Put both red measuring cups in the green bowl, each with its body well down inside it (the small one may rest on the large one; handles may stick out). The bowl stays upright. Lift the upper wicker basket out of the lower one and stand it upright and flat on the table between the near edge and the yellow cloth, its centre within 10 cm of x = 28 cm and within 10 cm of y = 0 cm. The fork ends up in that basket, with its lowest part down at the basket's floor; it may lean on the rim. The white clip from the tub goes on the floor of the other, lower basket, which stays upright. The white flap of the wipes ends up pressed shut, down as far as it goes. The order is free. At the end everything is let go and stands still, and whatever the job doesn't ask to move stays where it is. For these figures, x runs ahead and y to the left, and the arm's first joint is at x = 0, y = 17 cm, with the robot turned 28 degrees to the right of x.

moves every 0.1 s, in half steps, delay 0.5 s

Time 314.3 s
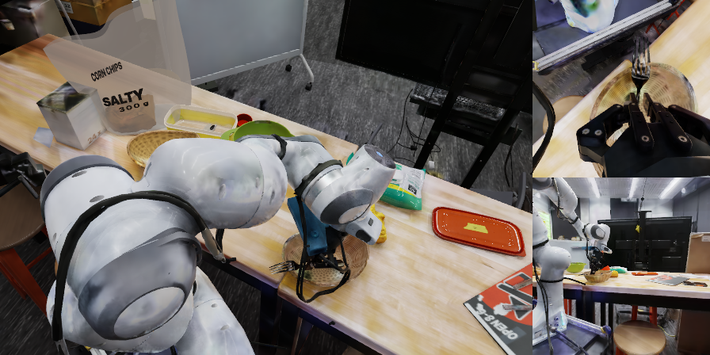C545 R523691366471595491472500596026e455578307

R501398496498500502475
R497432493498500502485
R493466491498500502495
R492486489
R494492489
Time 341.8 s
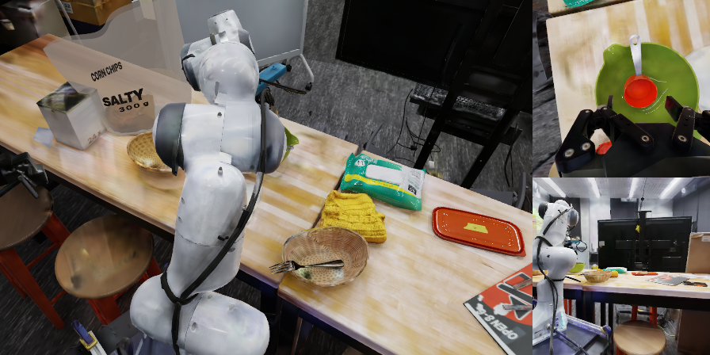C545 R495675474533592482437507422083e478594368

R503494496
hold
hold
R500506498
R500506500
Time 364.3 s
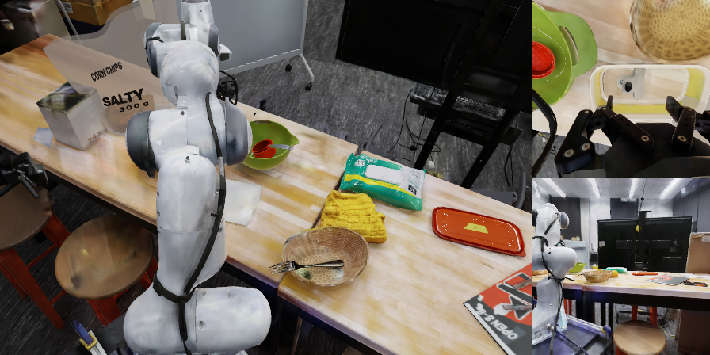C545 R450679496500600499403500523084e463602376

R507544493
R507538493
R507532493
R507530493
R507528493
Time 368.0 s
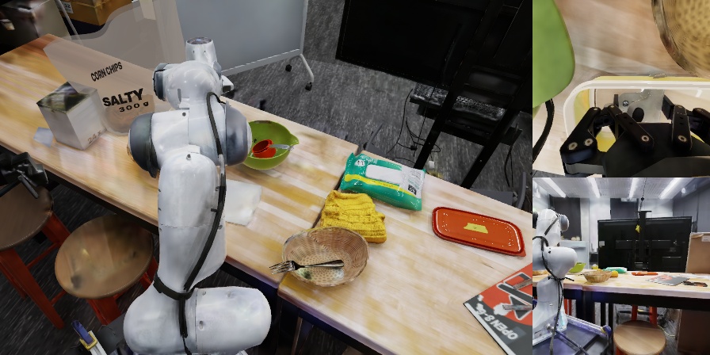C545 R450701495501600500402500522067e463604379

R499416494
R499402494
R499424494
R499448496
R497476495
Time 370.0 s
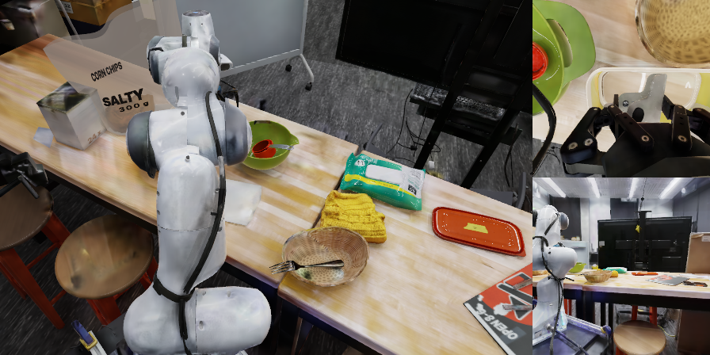C545 R450683495501600499402501522067e463602376

R479490478502494502490
R458484457500488502490
R446478445500484502490
R439480428500482500490
R436482417502480500490
R446488419502480498490
R446500419504480499490
R448510421504480499490
R453516426504482499490
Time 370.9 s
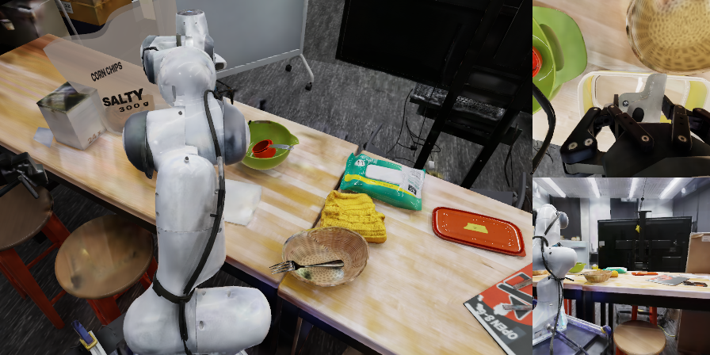C545 R443681492500600499401500515067e462599374

R455532428506480499490
R456544430506480499490
R461548437506480499490
R472554447506484499490
R482554459506486499490
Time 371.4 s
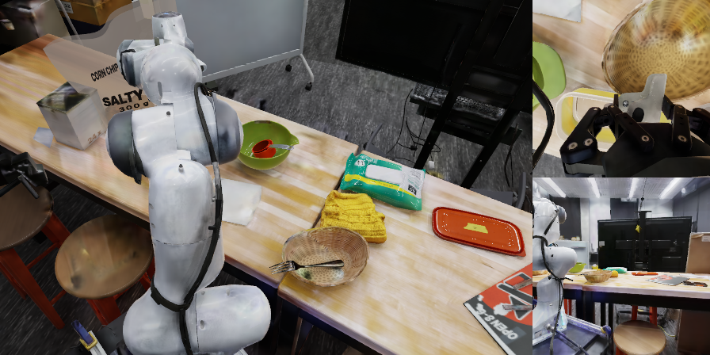C545 R430681479500600497400500503067e459593366

R491552466506490499490
R494546473506492499490
R496538477506494499490
R499524484506494499490
R500520488506496501490
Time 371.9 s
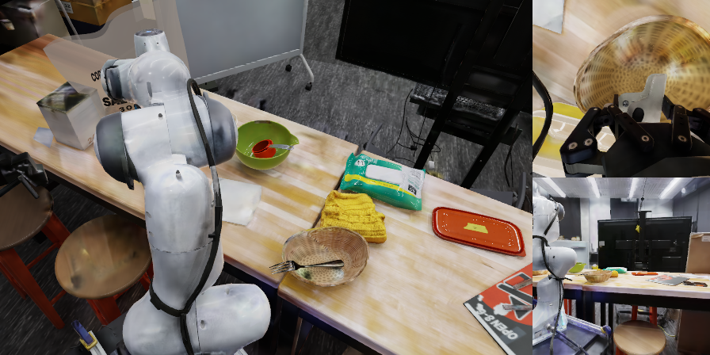C545 R421689470500600497400500492067e458590362

R501520492506498501490
R503522494506500501490
R503524494506500501490
R503526496506500501490
R503526496506500501490
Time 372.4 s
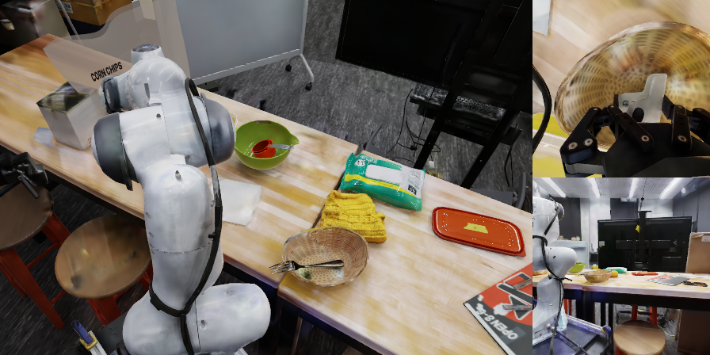C545 R420696467500600497401500488067e457590362

R502520498
R502516498
R504510501
R504508501
R504508501
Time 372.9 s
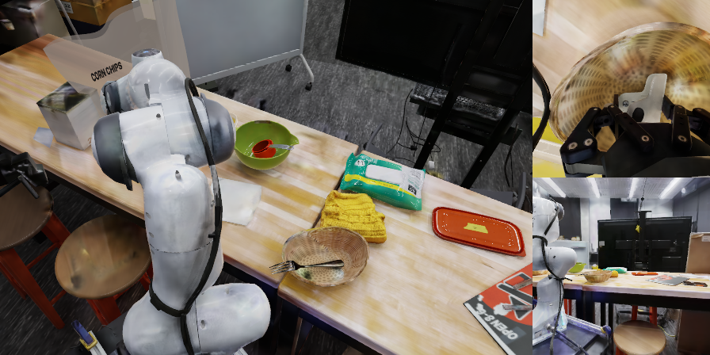C545 R420699467500600497401500487067e457590362

R504508501
R505508497
R505504497
R505498495
R505496497
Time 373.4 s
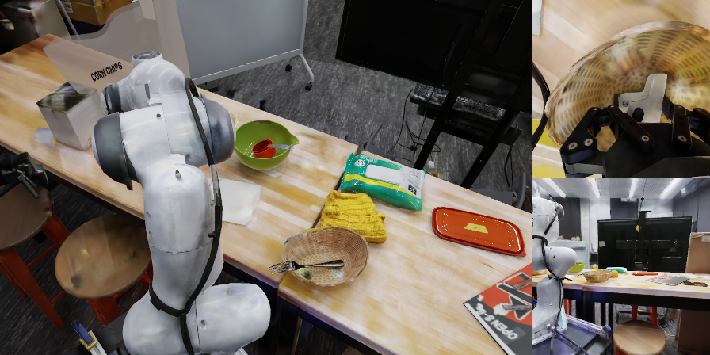C545 R420700467500600498401500487067e457590362

R505496497
R505496497
R502496498
hold
hold
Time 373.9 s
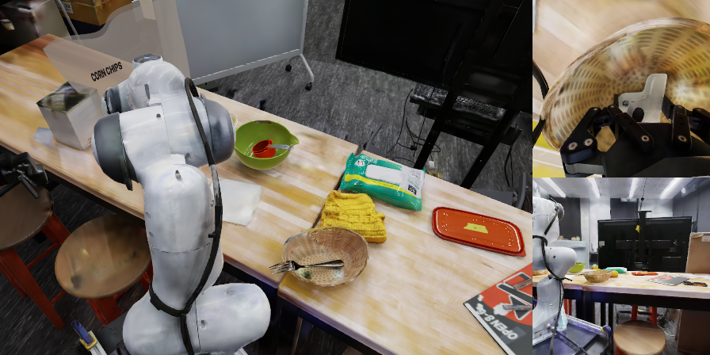C545 R420701467500600500401500487067e457590362

hold
hold
hold
hold
R498500500500500500514
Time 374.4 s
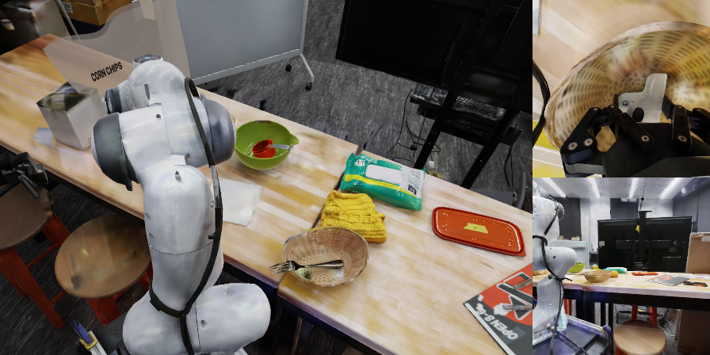C545 R420700467500600500401500487067e458590362

R498500500500500500513
R498500500500500500513
R498502500500500500507
R498454500
R500406500
R500362498
R499336496
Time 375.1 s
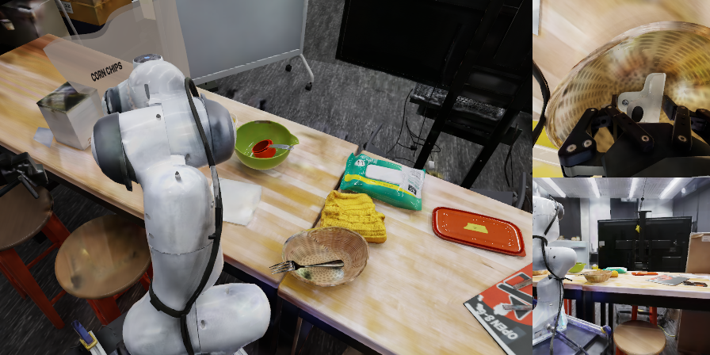C545 R420700467500600500401500487080e458589361

R497376495
R495430495
R493480495494500501500
R492506497492500501500
R490510498492500501500
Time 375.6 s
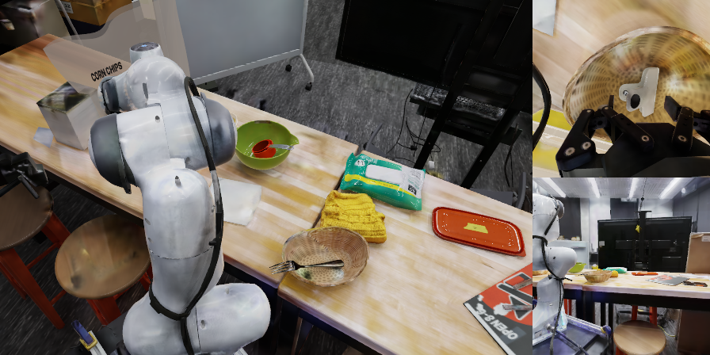C545 R421686467501600502401501487080e458587357

R490508500494500501500
R489504502
R491500505
R493498505
R495498503
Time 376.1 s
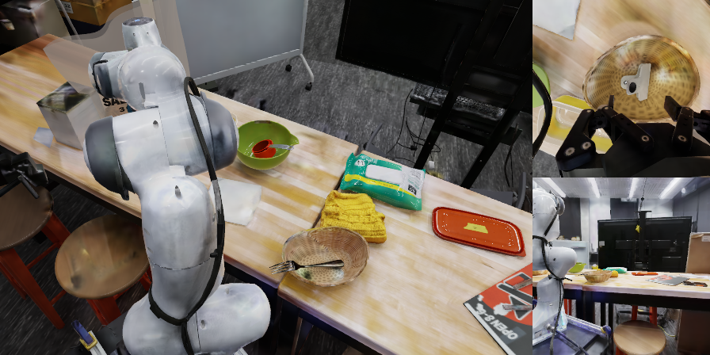C545 R422676466501600502401501487080e459585353

hold
hold
hold
hold
hold
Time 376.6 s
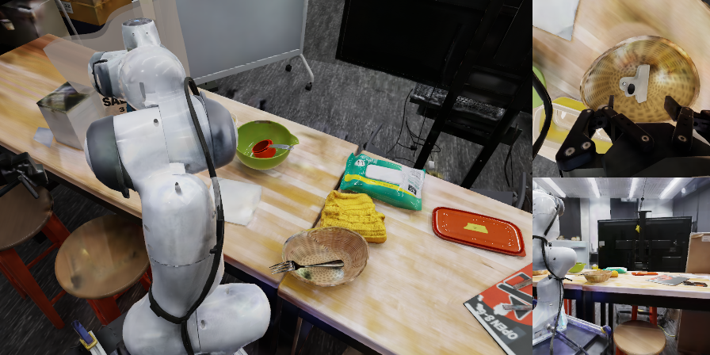C545 R420677467501600500401501487080e459586355

hold
hold
hold
hold
hold
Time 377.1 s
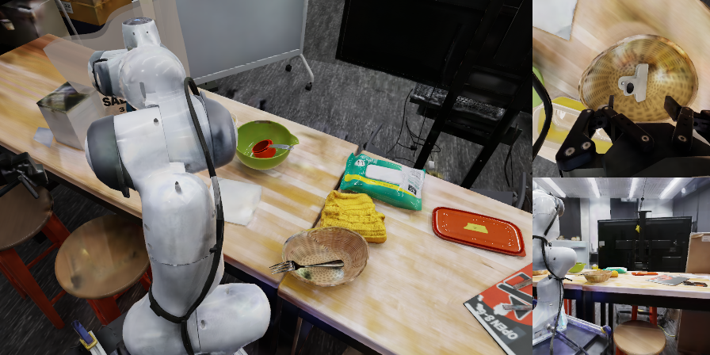C545 R420677467500600500401500487080e459586355

hold
hold
hold
hold
hold
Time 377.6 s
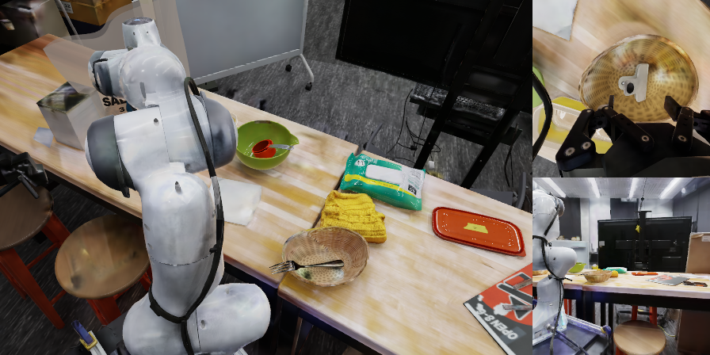C545 R420677467500600500401500488080e459586355

done
